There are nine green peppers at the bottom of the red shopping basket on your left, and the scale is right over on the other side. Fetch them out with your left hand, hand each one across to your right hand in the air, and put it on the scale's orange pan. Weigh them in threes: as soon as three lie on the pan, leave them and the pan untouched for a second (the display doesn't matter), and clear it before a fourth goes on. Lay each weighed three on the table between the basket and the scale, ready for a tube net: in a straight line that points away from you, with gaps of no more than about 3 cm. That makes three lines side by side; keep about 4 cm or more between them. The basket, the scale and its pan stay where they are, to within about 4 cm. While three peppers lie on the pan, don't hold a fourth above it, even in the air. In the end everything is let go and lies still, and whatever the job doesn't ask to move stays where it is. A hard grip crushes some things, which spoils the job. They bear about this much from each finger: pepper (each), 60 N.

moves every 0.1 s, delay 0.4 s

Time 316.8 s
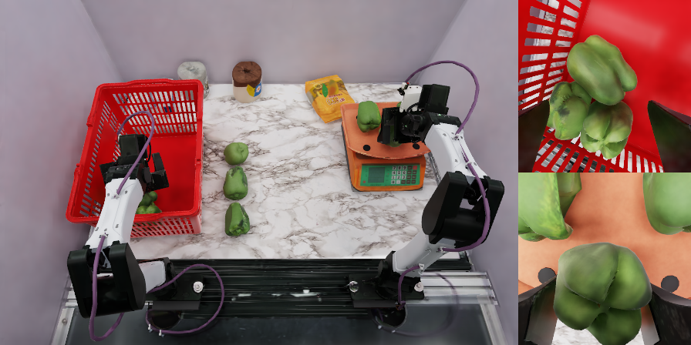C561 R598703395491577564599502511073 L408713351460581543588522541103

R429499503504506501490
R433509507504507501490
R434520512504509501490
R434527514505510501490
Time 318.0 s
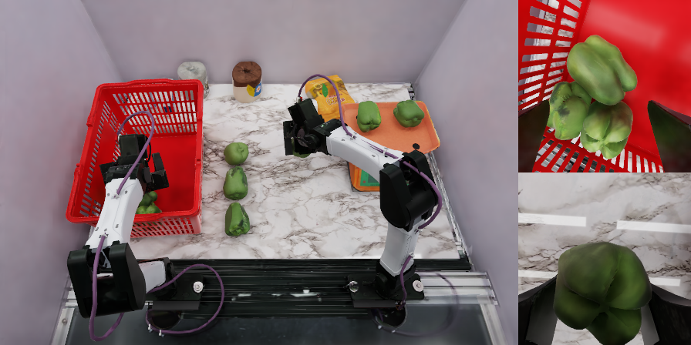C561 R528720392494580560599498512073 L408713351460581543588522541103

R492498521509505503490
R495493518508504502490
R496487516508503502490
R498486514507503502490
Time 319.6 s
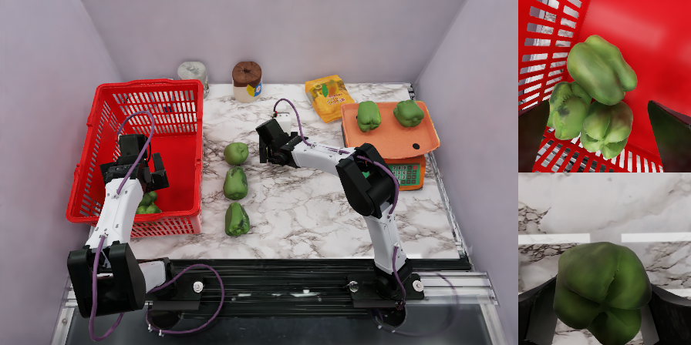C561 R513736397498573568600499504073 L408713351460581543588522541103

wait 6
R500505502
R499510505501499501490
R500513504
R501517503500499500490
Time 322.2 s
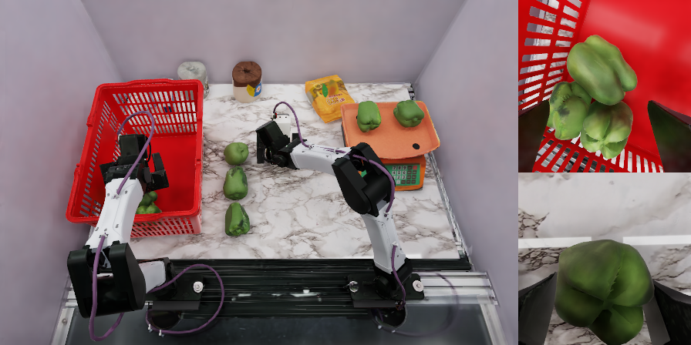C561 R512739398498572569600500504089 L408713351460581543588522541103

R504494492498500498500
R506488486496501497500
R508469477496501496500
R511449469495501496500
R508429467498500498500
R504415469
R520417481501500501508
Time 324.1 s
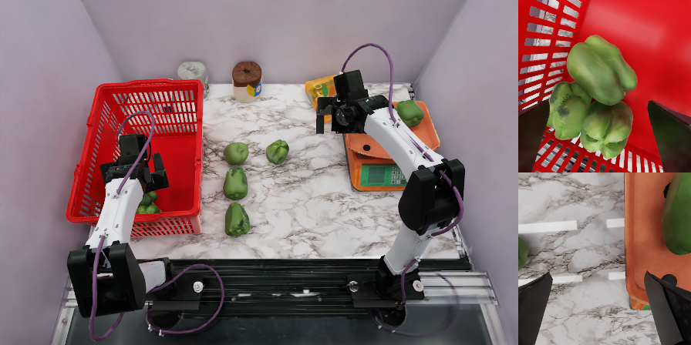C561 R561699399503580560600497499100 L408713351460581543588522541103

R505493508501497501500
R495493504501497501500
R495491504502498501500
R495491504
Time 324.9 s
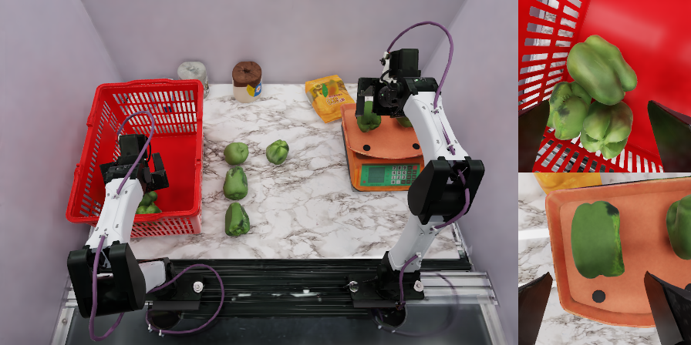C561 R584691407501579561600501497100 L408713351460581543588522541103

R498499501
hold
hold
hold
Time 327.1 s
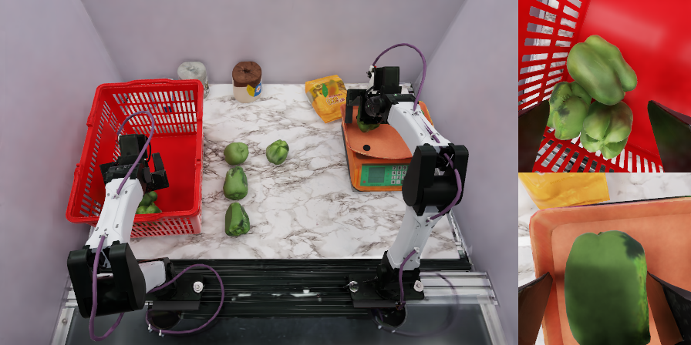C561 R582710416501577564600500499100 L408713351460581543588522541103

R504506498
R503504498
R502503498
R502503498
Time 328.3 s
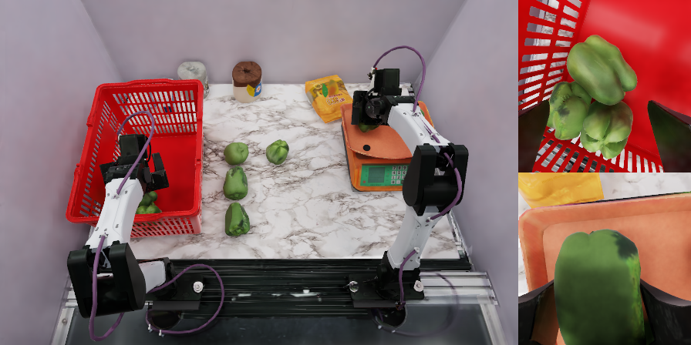C561 R583711415503577564600499497066 L408713351460581543588522541103

R500495494497500500490
R500489490494500500490
R500470489494501500490
R501452491496501500490
R487440491501502500490
R473435489506502500490
R450453477506501500490
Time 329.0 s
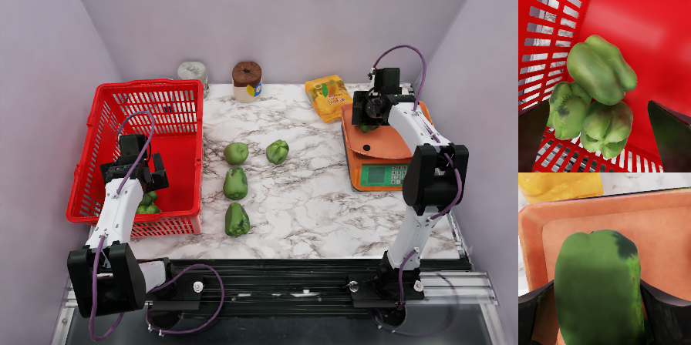C561 R583711414503579561600499497066 L408713351460581543588522541103

R432463466507500501490
R425476461510499502490
R428491458510499503490
R434506461510501503490
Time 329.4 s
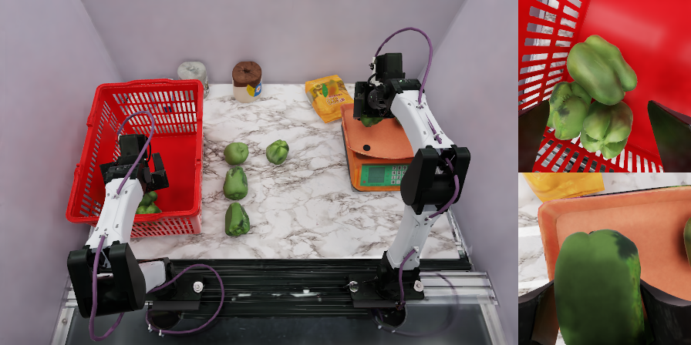C561 R580701411505582557600497497066 L408713351460581543588522541103

R437513467512503504490
R435515471513506506490
R433514472514507508490
R430512475515508510490
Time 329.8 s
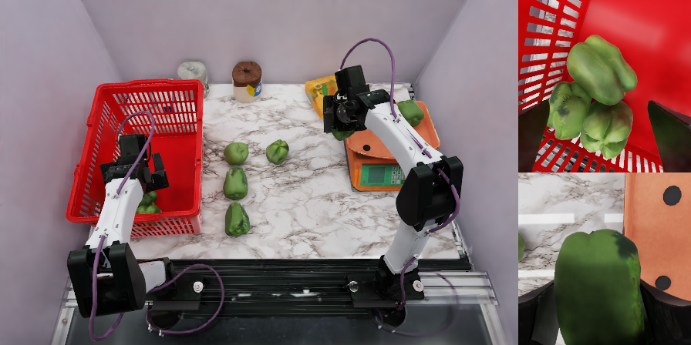C561 R556701396501583556600495505066 L408713351460581543588522541103

R430515478516508510490
R437524482514507510490
R445536487511506508490
R465537494508506506490
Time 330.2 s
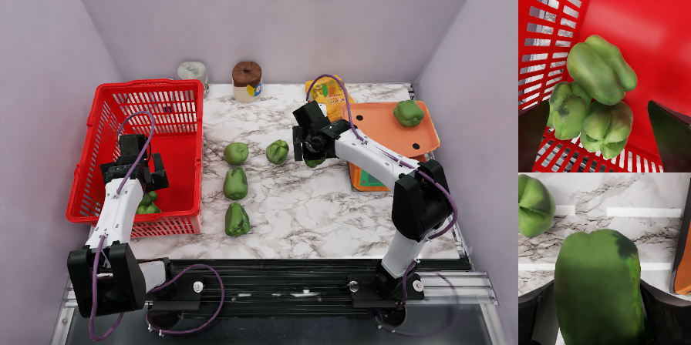C561 R535714381501583556599493508066 L408713351460581543588522541103

R479529502507505505490
R490515508507505504490
R495505510507504504490
R495498510507503504490
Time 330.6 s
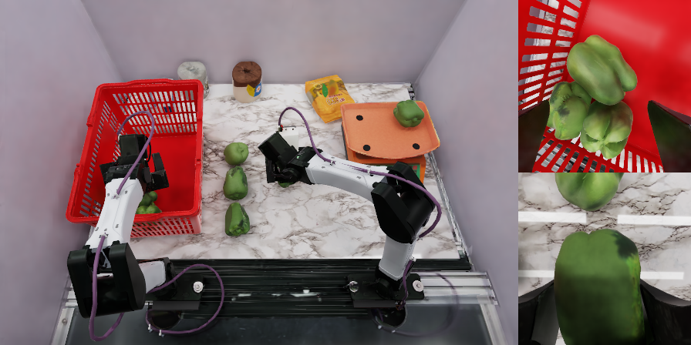C561 R516726370498580560600496509066 L408713351460581543588522541103

R496495508506503503490
R497493508506503503490
R497492507505503503490
R496491507505502503490
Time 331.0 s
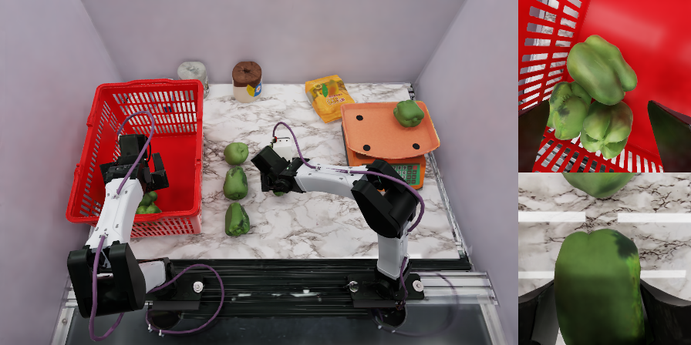C561 R514735369499580560600496507066 L408713351460581543588522541103

R496491507505502503490
R497492506505502503490
R497493505504501502490
R498495502503501502490
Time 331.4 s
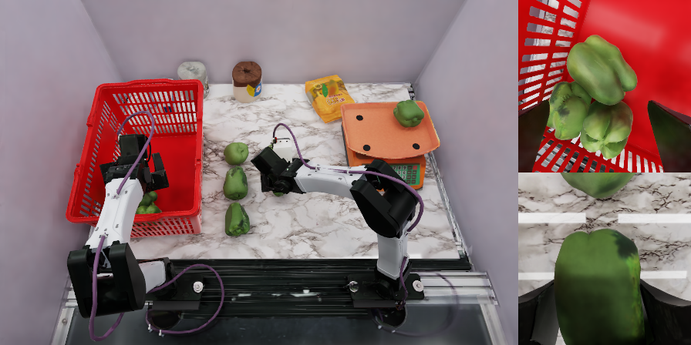C561 R514735369500579561600496506066 L408713351460581543588522541103

R499496500
R500496499
R500496499
R499495500
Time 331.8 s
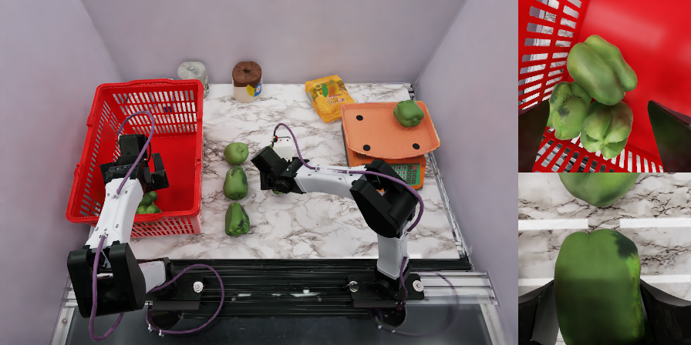C561 R513734371499577564600497504066 L408713351460581543588522541103

R499495501
R499495500
R500497500
hold
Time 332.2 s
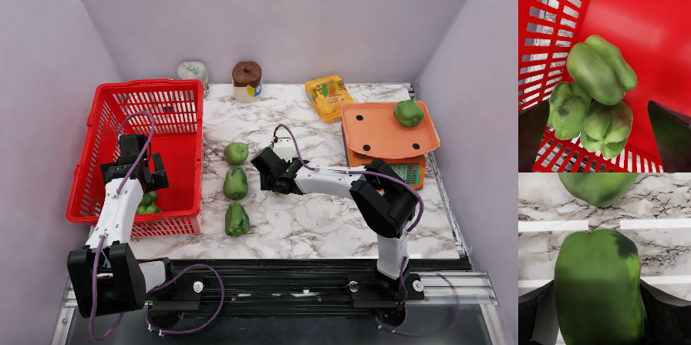C561 R513735371499577564600497504066 L408713351460581543588522541103

hold
hold
hold
R499506506
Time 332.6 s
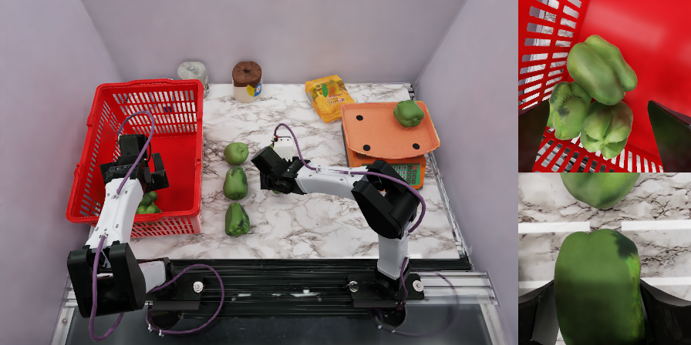C561 R513733371499576565600499504066 L408713351460581543588522541103

R497511512
R498515512
R499520510
R499517508
R500514507
R501512505
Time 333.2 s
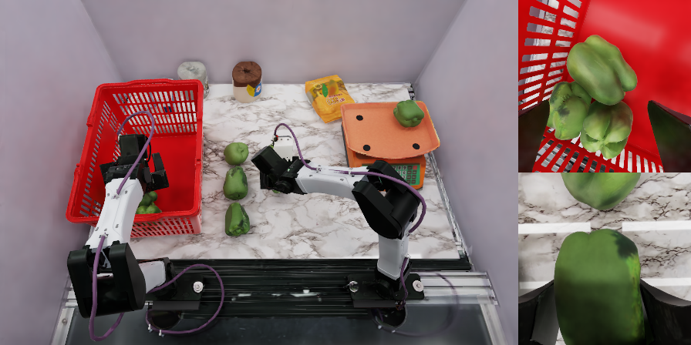C561 R513733371498576565600499504066 L408713351460581543588522541103

R502513504498499498490
R502513503497499497514
R503513502497499497512
R502512502497499498511
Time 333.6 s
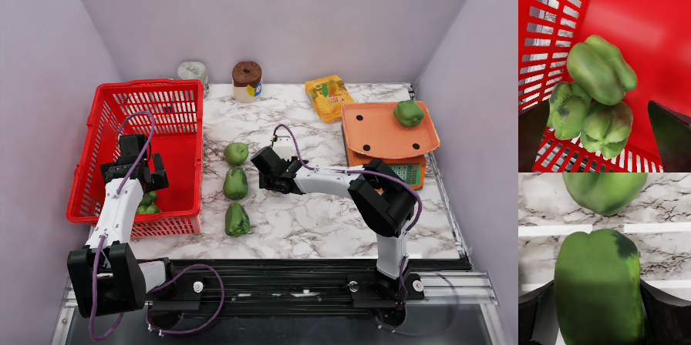C561 R512735373498575566600500503066 L408713351460581543588522541103

R500506501
R498502500
R497500499
R497500499499499500510
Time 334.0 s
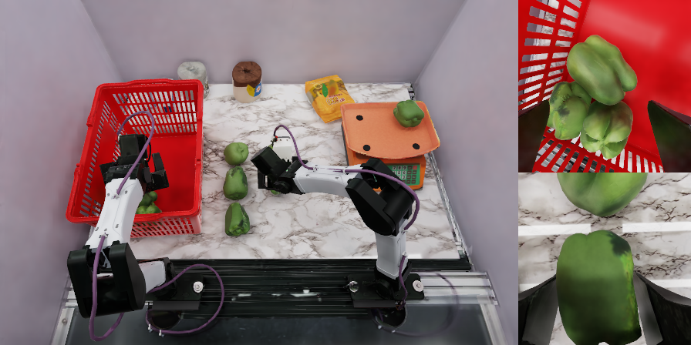C561 R513737373499576566600499503077 L408713351460581543588522541103

R499501499499499500510
R500502498499500500508
R501502498
R501502498
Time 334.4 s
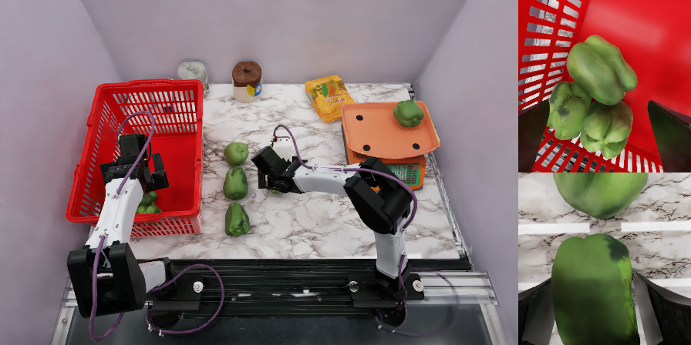C561 R513738374499576565600498504078 L408713351460581543588522541103

R502502498
R506495492498501497500
R510489486497501496500
R512469478496501495500
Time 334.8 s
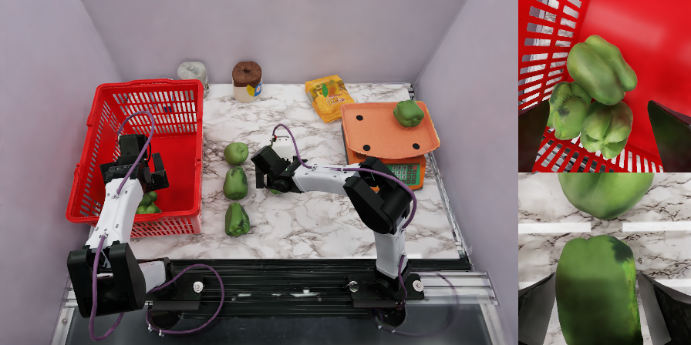C561 R512738374498576565600499505087 L408713351460581543588522541103

R510447474498502496500
R504425474500500500500
R500415475503498502500
R519423487503496502517
R537436497502494502517
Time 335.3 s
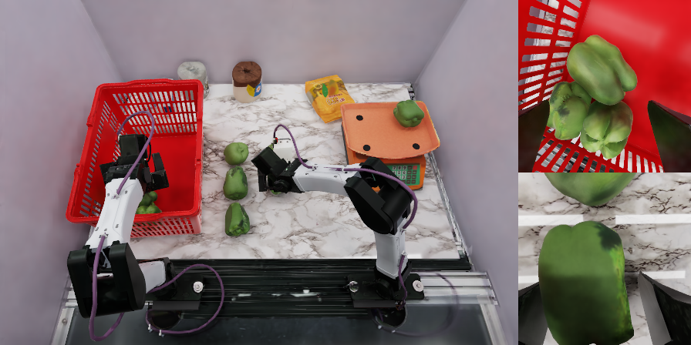C561 R515737370502579561600494505087 L408713351460581543588522541103

R560452511501492501512
R574462521500490501500
R581474523500489500500
R578481523500487500500
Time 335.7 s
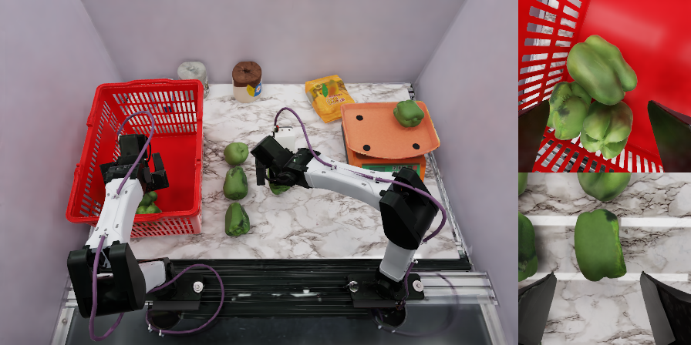C561 R514714366496578563600499508097 L408713351460581543588522541103

R573485524501486500500
R570485527502486501500
R569485531504487502500
R567484533506487502500
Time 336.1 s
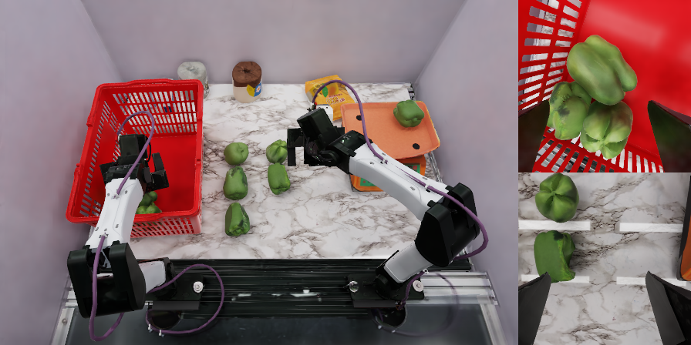C561 R538701374493577564600502509103 L408713351460581543588522541103

R565481538508487502500
R565481542510487501500
R565485543510487501500
R566486542510487500500
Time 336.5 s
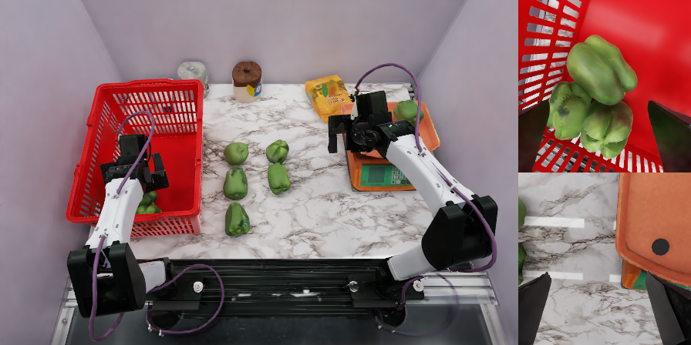C561 R566698383491578562599502511103 L408713351460581543588522541103

R566484543511488500500
R566482542511489500500
R555484534510492500500
R544487526508494500500
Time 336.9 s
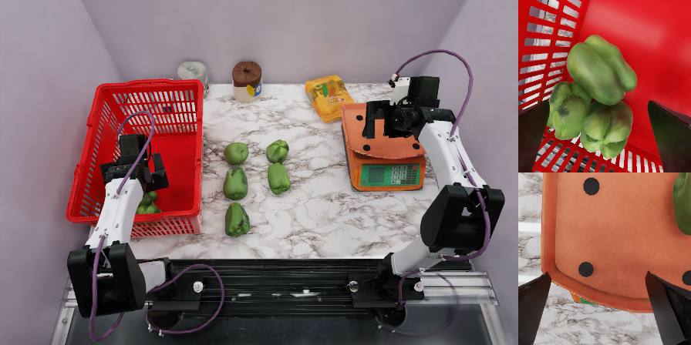C561 R591695395488575565599503514103 L408713351460581543588522541103

R519491514505494500500
R502492508504494501500
R492494503503494501500
R491494502502495501500
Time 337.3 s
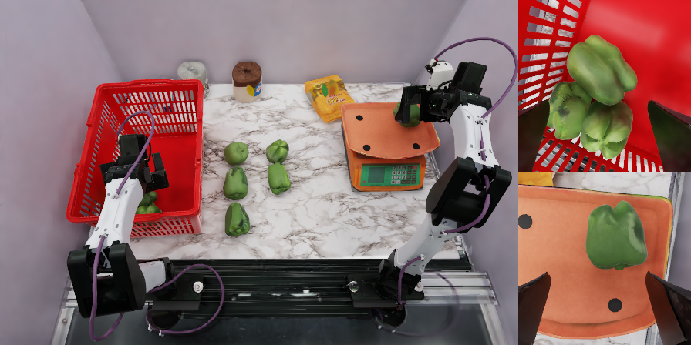C561 R616692408488569571599501515103 L408713351460581543588522541103

R492494502502496501500
R493494501502497501500
R494494502502497501500
R495495502502498501500
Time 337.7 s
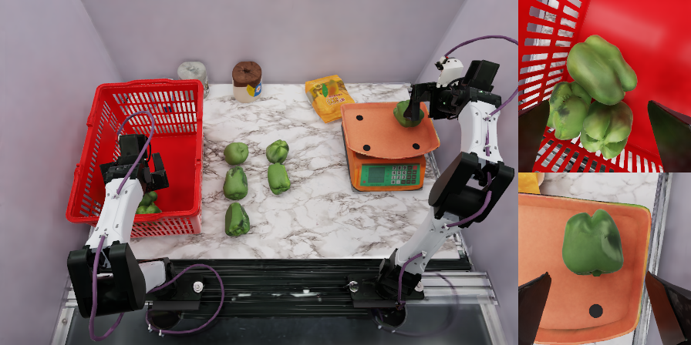C561 R621692410487567573598500517103 L408713351460581543588522541103

R496495501
R498496501
R499497501
R499497501
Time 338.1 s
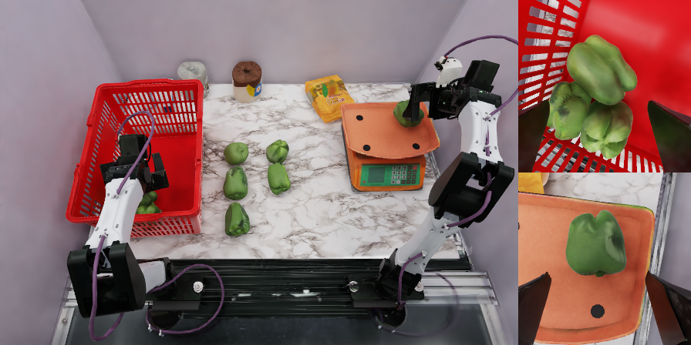C561 R620691410485567573598501519103 L408713351460581543588522541103

R500497500
R500497500
R501497500
R501497500
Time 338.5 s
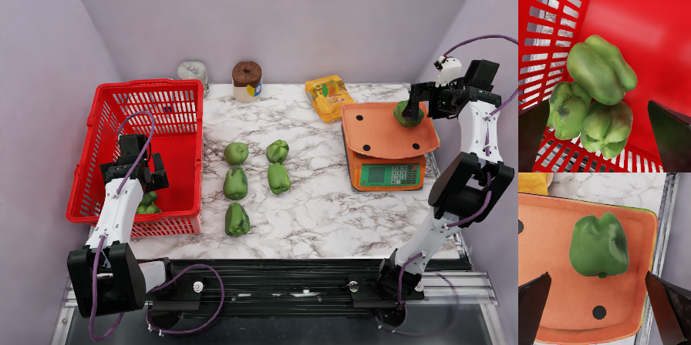C561 R619691411483566573598502520103 L408713351460581543588522541103

R501497500
R501497500
R501497500
R501498500
R501497500
R501497500
R501498500
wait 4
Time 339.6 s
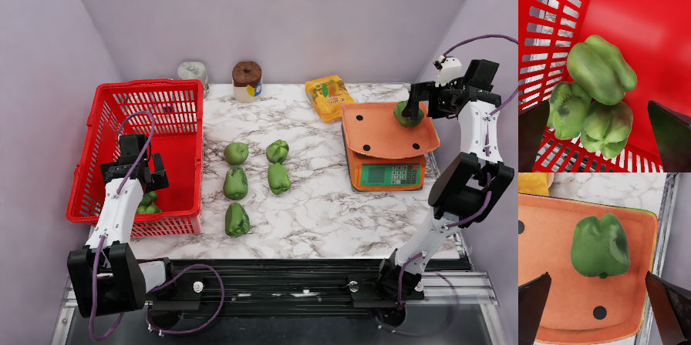C561 R619691411483566573598502521103 L408713351460581543588522541103

R501510506500500499500
R501519513499499498500
R499533520
R497550524
R497559522496499500500
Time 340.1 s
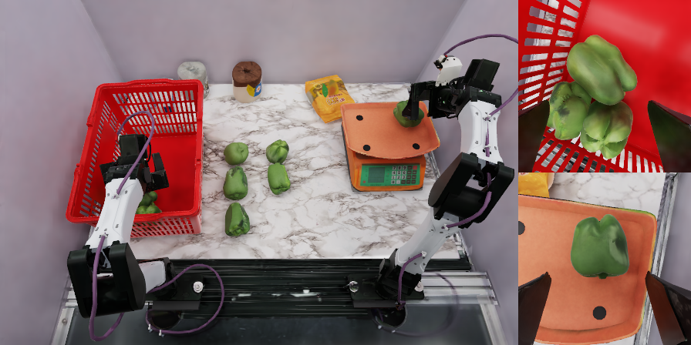C561 R619690411484566574598501521103 L408713351460581543588522541103

R497563516494500501500
R498555510494501502500
R498545508495501502500
R498538505495501502500
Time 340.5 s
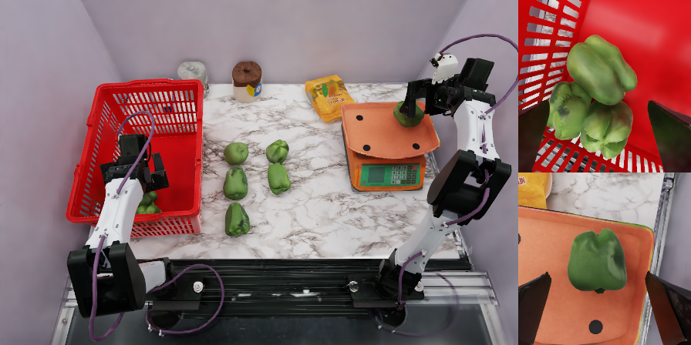C561 R618693416484563576597498522103 L408713351460581543588522541103

R498537502494501502500
R498535499493501502500
R498533498493501502500
R498531497493501502500
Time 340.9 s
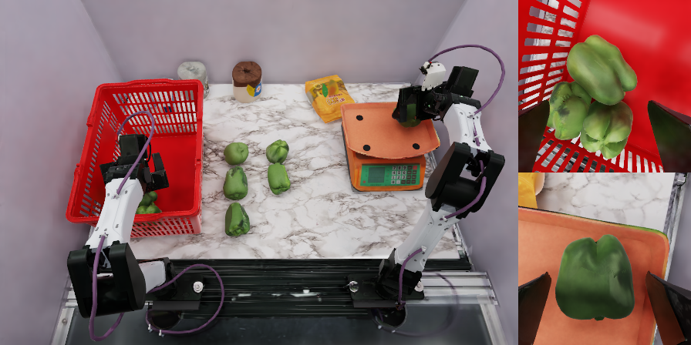C561 R617703420483564575597499523103 L408713351460581543588522541103

R497530497494501502500
R497529496494501502500
R498530496493501502500
R498526496494501502500
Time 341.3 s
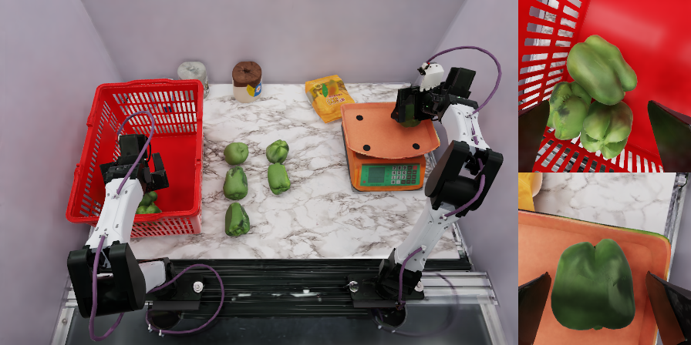C561 R617704421483564575597498523103 L408713351460581543588522541103

R499517498496500501500
R500507498
R500502498
R499501498
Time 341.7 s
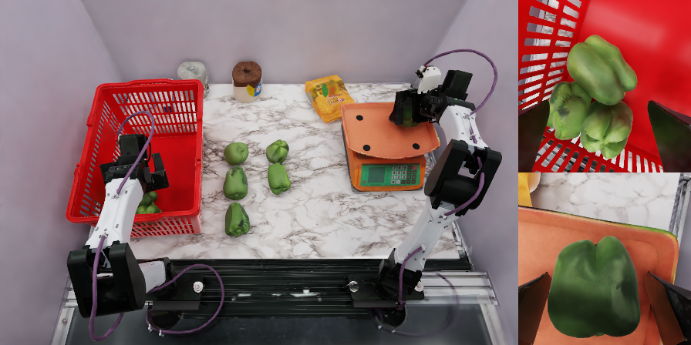C561 R617709420483566573597500523103 L408713351460581543588522541103

R499502498
R499502498
R499502498
R499502498
R499501498
R499501498
R499502498
R499501498
R499501498
R499501498
R499501498
R500501498
R499501498
R499501498
R499501498499500501460
R499501498499500501460
R499501498499500501460
R499501499499501501460
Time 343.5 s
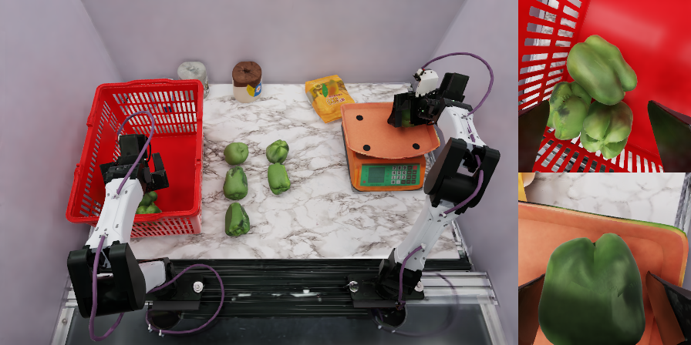C561 R617711420483567572597501522103 L408713351460581543588522541103

R499501499499501501460
R499501499499501501460
hold
hold
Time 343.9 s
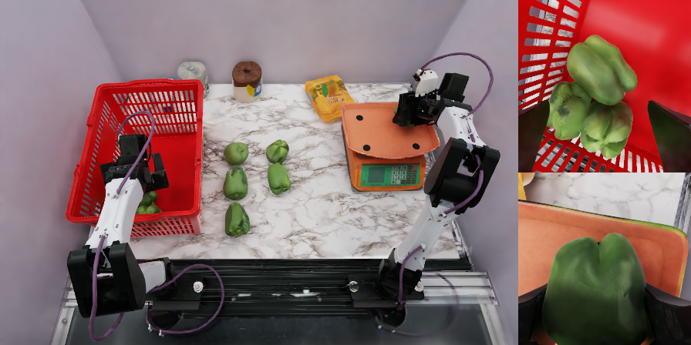C561 R617711420483567572597500523067 L408713351460581543588522541103

hold
R498495495497501502490
R497490491494501503490
R497472490494501503490
R499453492495502502490
R491441490499503498490
R485430492504504494490
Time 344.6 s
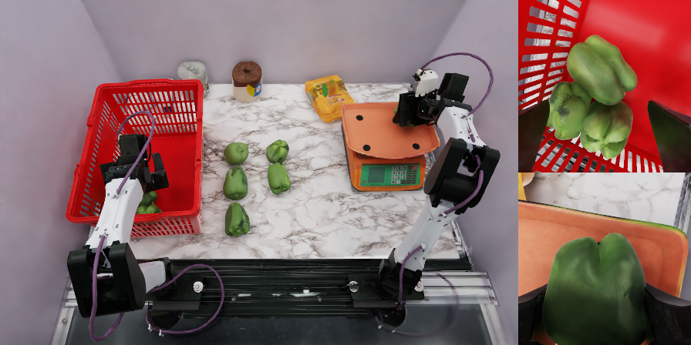C561 R617711420483568572597500523066 L408713351460581543588522541103

R466438481505504491490
R451437472507504490490
R442446467509505489490
R441459466510507490490
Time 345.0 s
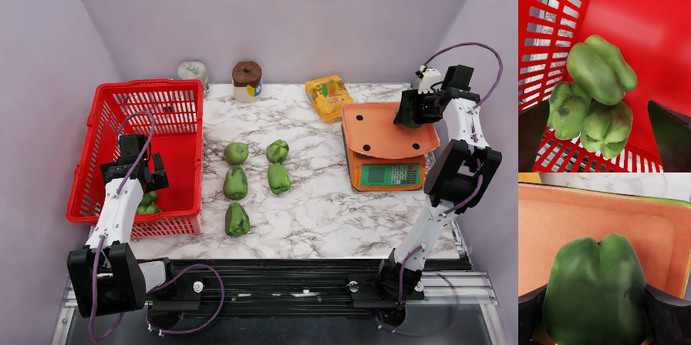C561 R614707413481576562598509519066 L408713351460581543588522541103

R443477470512509492490
R446489474513510493490
R446493479517512495490
R445491484522512496490
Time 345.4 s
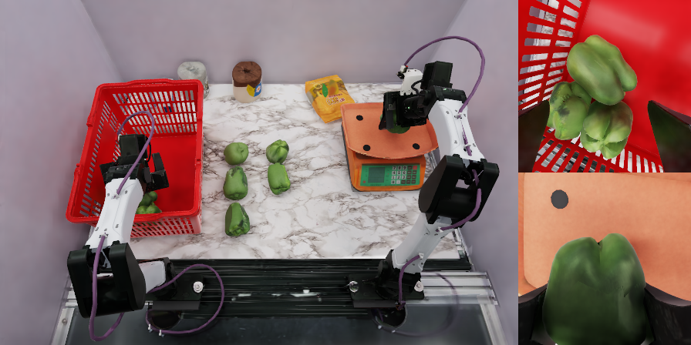C561 R595698400485581556598505518066 L408713351460581543588522541103

R443489485525513499490
R442489486526514501490
R440490487526515503490
R439493487525516505490
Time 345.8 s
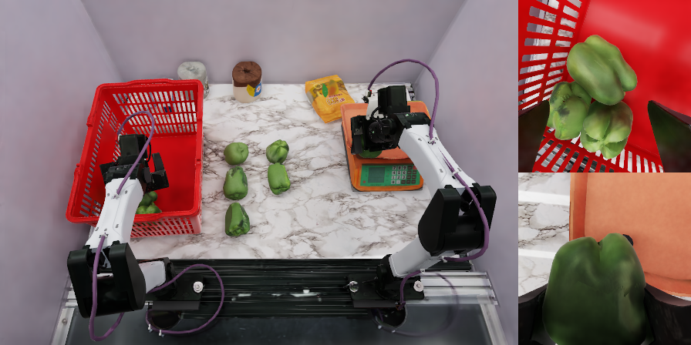C561 R573705381492586551599500516066 L408713351460581543588522541103

R437495485524516507490
R435496484523516509490
R431499484522515510490
R428506484520514511490
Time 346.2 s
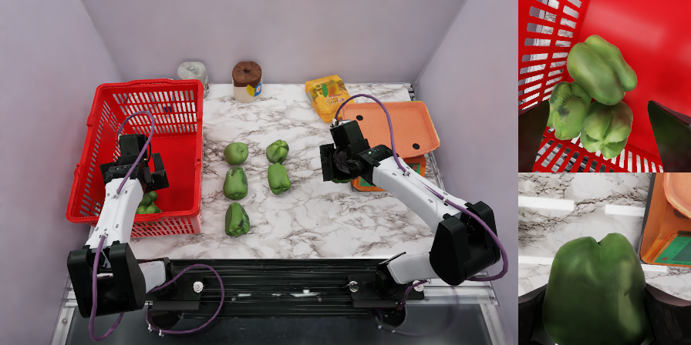C561 R553713364497583556599494514066 L408713351460581543588522541103

R433515487518512510490
R437518492518509511490
R450511505517507512490
R458505513516505512490
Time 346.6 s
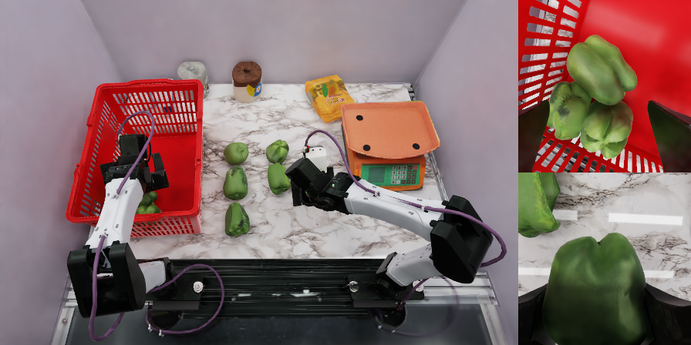C561 R533720350499578563599492510066 L408713351460581543588522541103

R471496520514505511490
R480494521513504508490
R484489520512503506490
R486487519511502506490
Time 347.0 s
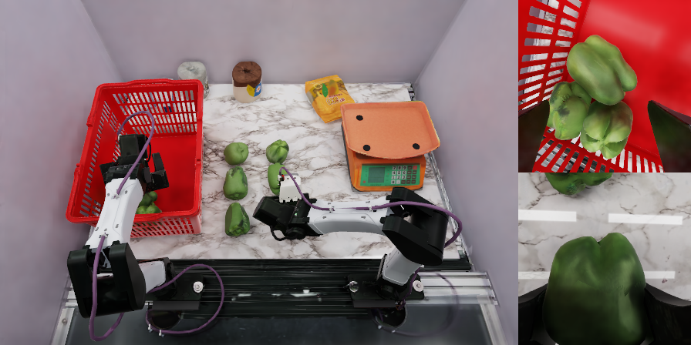C561 R520734339502576565599490508066 L408713351460581543588522541103

R487484518511502505490
R487483518511502506490
R487483517511502505490
R487483517511502505490
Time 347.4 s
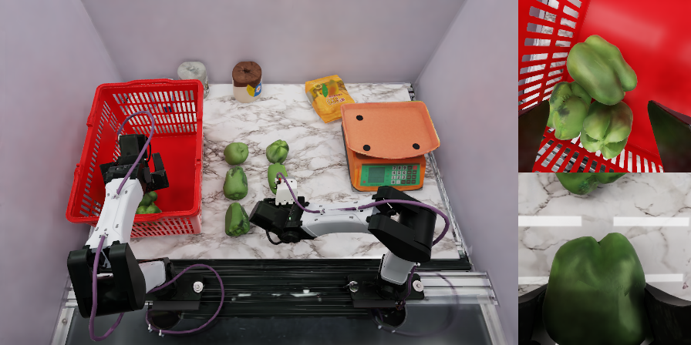C561 R517737340501574567600493506066 L408713351460581543588522541103

R488484516510502505490
R489486513508501504490
R491489509505501503490
R493492506503500502490
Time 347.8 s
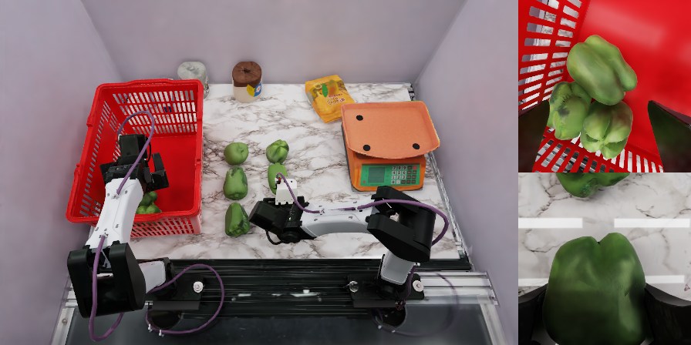C561 R517737340501573568600494505066 L408713351460581543588522541103

R495494503
R497498501
hold
hold
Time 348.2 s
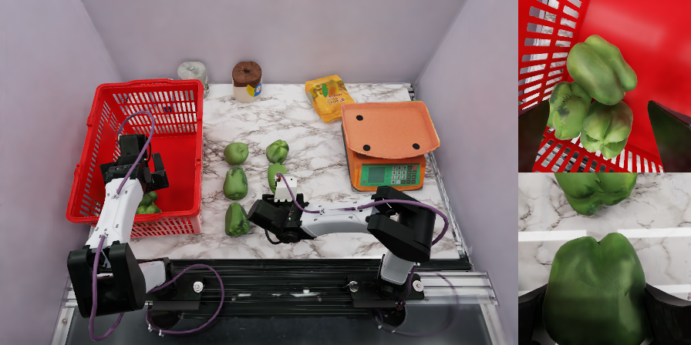C561 R515735343500568573600496503066 L408713351460581543588522541103

hold
R501501499
R501501499
R498506504499499501490 L495505505503489502500
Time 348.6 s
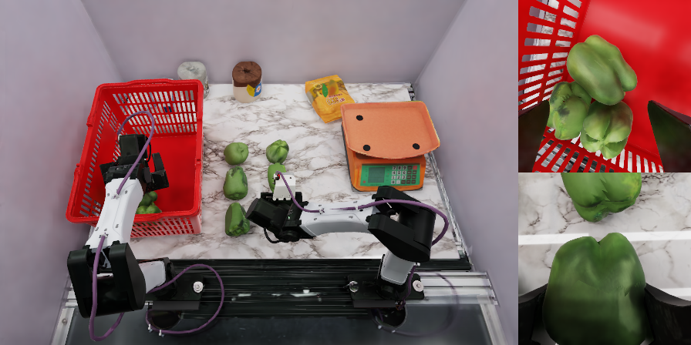C561 R514733344499567574600497503066 L408713351460581543588522541103

R496510509 L491510510506477504500
R498514508 L486526515506476504500
R501517506499500500490 L482539517506478504500
R502513503 L480541512504486503500
R503510501 L481539506503492503500
R504508500 L482529504503495502500
